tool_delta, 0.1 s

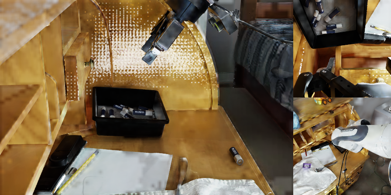R -4 204 756, -61 79 -3, 4 -1 -100, 80. Camera 396, 0 37 93, 100 0 0

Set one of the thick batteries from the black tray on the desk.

R530490530500521499490
